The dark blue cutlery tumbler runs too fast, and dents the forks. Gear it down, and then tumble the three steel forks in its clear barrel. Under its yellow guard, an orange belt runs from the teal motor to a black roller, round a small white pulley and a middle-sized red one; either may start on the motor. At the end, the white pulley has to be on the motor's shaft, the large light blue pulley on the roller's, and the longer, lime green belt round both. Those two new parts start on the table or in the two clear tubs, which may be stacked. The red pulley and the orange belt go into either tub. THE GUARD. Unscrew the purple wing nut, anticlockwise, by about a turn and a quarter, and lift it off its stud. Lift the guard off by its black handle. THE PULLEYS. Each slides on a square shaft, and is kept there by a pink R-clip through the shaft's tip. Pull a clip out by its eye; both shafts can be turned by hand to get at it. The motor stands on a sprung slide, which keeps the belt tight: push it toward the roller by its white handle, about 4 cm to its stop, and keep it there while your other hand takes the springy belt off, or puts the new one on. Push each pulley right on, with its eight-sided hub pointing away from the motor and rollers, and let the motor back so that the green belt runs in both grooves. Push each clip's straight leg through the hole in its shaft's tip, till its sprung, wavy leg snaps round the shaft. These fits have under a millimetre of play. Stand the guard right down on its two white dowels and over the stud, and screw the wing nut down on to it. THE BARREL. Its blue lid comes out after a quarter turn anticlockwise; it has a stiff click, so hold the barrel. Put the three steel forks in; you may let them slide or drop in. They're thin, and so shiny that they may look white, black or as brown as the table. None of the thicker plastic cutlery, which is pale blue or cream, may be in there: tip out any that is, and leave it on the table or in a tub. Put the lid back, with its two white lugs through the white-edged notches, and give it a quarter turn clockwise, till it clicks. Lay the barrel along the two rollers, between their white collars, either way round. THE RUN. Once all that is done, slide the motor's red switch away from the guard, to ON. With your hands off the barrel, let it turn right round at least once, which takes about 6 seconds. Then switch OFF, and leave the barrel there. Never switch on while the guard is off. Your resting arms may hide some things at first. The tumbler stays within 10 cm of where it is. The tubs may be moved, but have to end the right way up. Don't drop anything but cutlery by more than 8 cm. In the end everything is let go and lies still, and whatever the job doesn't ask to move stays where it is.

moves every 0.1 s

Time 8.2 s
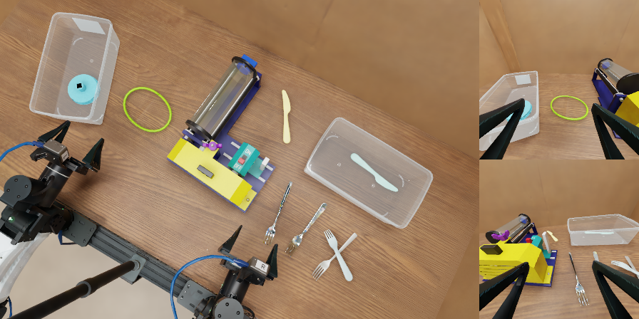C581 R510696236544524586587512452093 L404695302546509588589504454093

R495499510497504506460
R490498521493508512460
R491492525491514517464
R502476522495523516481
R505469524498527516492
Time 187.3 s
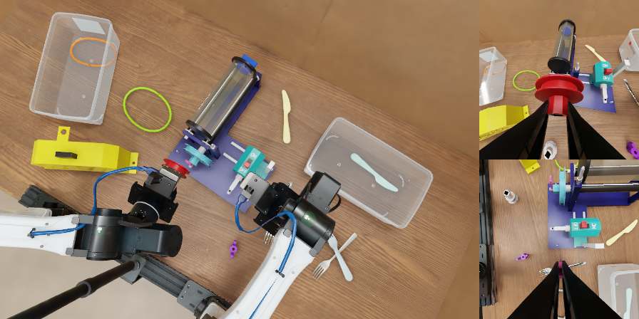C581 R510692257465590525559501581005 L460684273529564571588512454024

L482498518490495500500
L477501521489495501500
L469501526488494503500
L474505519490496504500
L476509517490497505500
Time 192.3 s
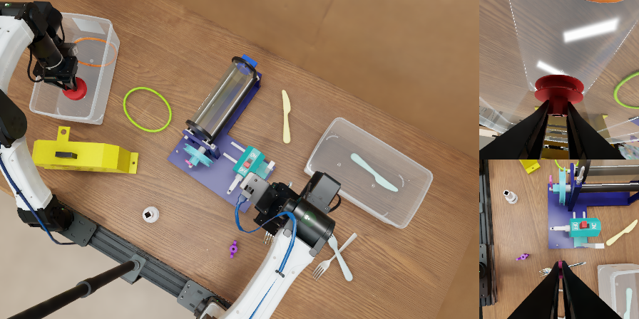C581 R510692257465590525559501581005 L378724341497595470600503499024

L499525495494496497500
L499526495494496497500
L499526493493496497500
L499525493493496497500
L499522494493496497500
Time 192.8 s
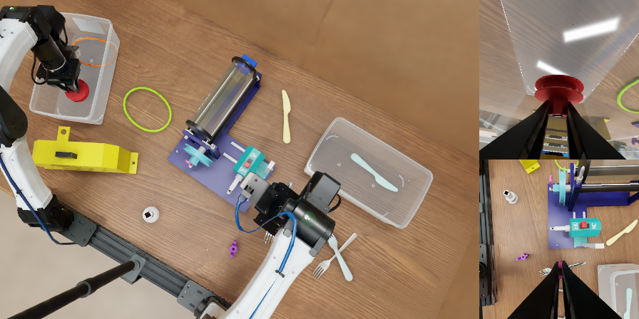C581 R510692257465590525559501581005 L378727341497595470600503499024

L499519494494496497500
L499517495494496497500
L499516494494496497500
L499515495494496497500
L499515495494496497500
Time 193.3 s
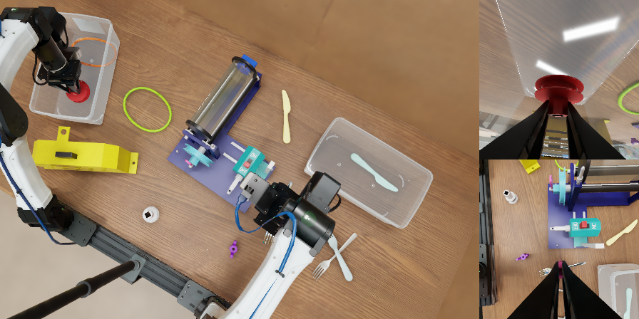C581 R510692257465590525559501581005 L377729340498595469600502500024

L500513496495497497500
L501507497497498498500
L502501499
hold
hold
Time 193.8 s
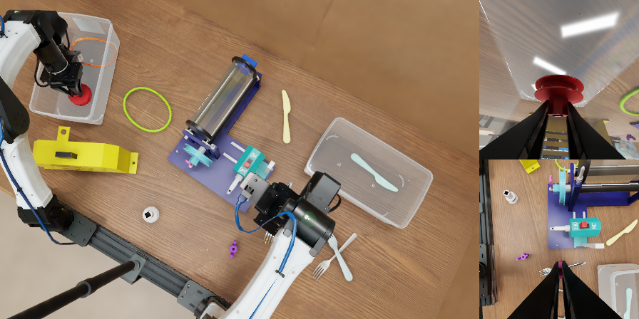C581 R510692257465590525559501581005 L378732339501594465600500502024

hold
hold
hold
L500500501501500501520
L499499501501500501520
L499499501501500501511
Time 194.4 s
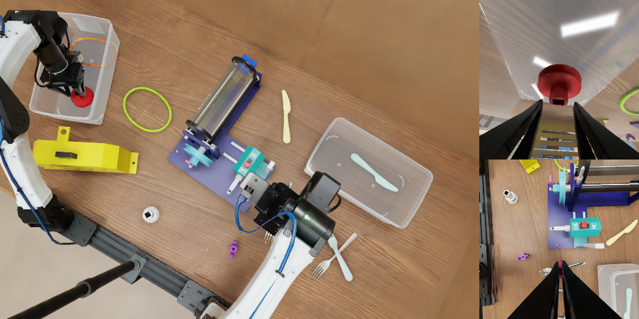C581 R510692257465590525559501581005 L378732339501594465600500502043

hold
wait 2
L500488501
L500477501502500500500
L501466502504500500500
L501460505507501500500
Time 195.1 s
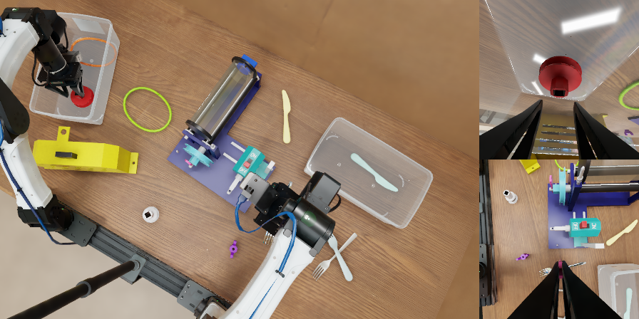C581 R510692257465590525559501581005 L378728338500593462600500502044

L506446500512504500500
L512435495517507500500
L518428484520511499500
L523432472519514500500
L524452466514517500500
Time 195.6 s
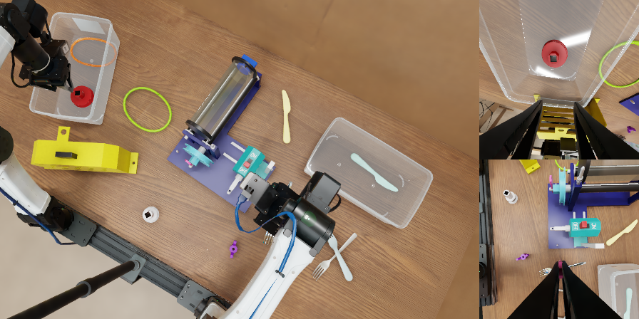C581 R510692257465590525559501581005 L383705332500598482600499495044

L523469464509518500500
L521481464505519501500
L522490463502520501500
L522493463502520501500
L522495462501520501500
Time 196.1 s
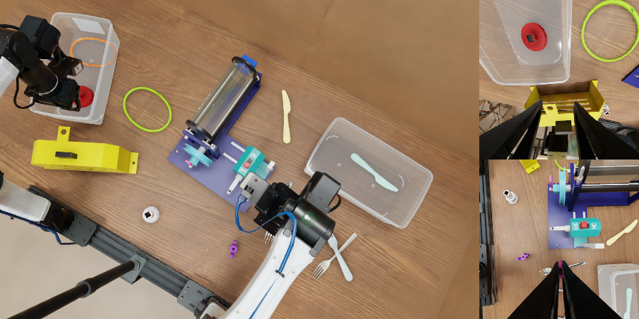C581 R510692257465590525559501581005 L392699317497599486596499473044

L522495462501520501500
L522496462501520501500
L522496462501519501500
L521497462501519501500
L521497461501519500500
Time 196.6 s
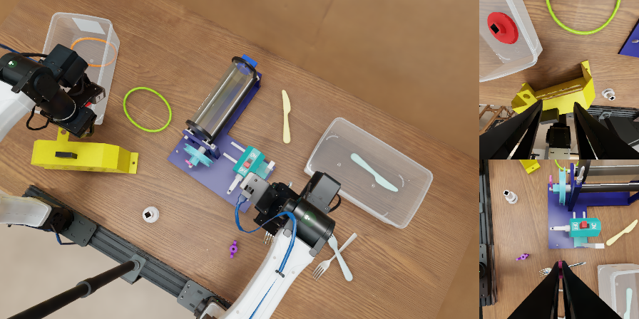C581 R510692257465590525559501581005 L402698301494599486587499451044

L520498461501518500500
L520498461500518500500
L520498461500517501500
L520499461500516501500
L520499460500516501500
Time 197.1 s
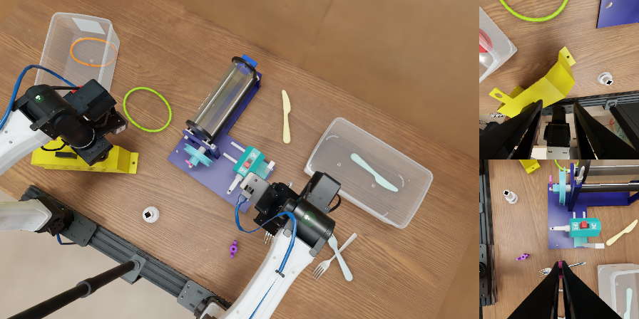C581 R510692257465590525559501581005 L412698286490599488571498430044

L519498459499515500500
L518498459499514500500
L517499459499514501500
L517500459498514501500
L518500459498514501500
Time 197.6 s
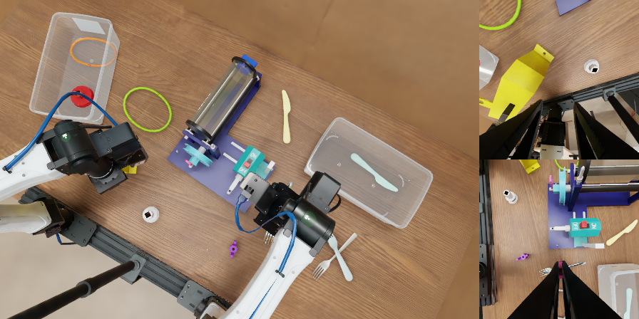C581 R510692257465590525559501581005 L421698271487599491553499415044

L517506460497513503500
L518512461496513506500
L518516464496512507500
L516523469495510510500
L515527473495509511500
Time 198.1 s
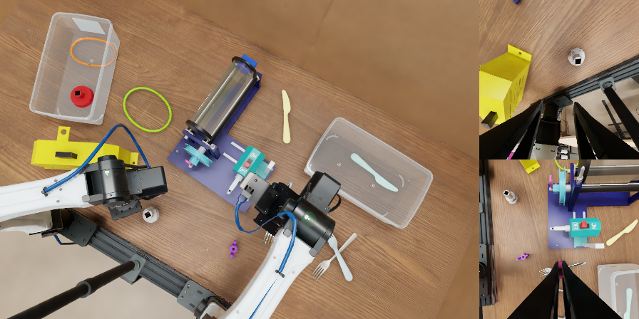C581 R510692257465590525559501581005 L427705257473596490536500407044

L514527478496507510500
L513527480496506510500
L511525483496505509500
L511523485496505509500
L510519487497504507500
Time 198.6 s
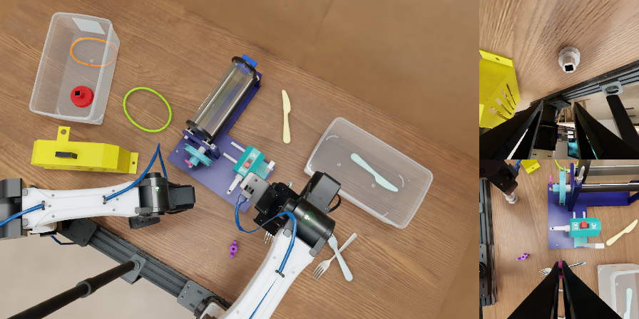C581 R510692257465590525559501581005 L430717251456589489528502404044

L509511490498503503500
L508509492
L508508494
L506509494498501499500
L503509494
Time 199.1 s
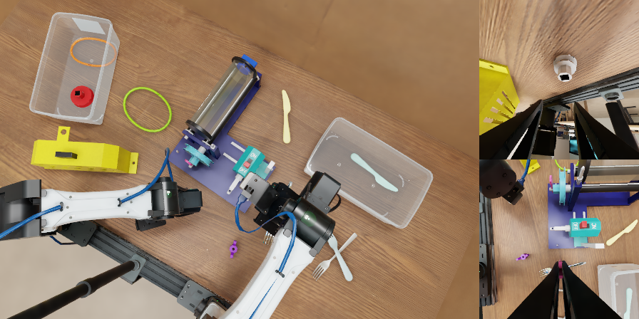C581 R510692257465590525559501581005 L432721250455589489527502404044

L501510493
L500510493498502502500
L498511493498502503500
L497510493498502503500
L497507494
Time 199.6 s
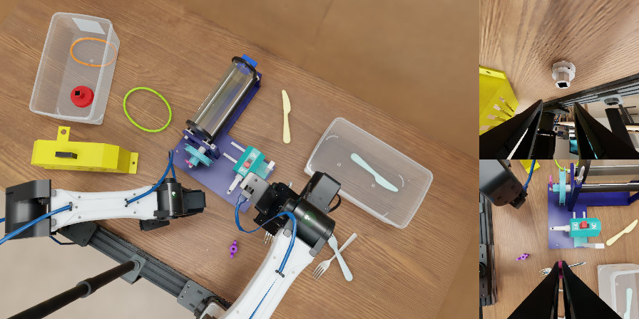C581 R510692257465590525559501581005 L433724250454588489526502404044

L496504494
L496504494
L496504494
L496503494
L496503495
L498502497
L499501498
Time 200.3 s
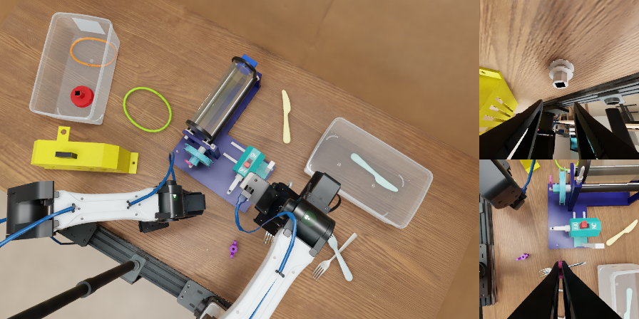C581 R510692257465590525559501581005 L432725248453587489526501403044

hold
hold
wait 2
L500504501500492499500
L500508501500484498500
L499509501500478499500
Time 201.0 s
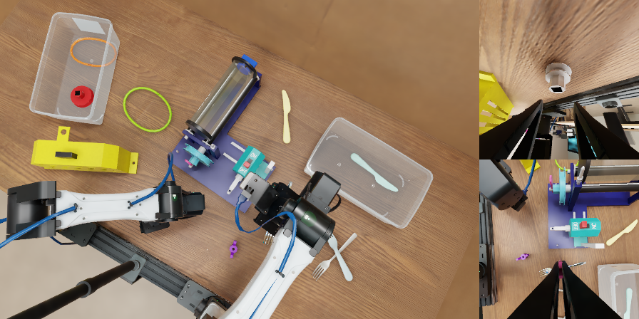C581 R510692257465590525559501581005 L432728247455588485531500405044

L499507502501474499500
L500508503501478498500
L500507502501484498500
L501505502501489499500
L502501502501492499500
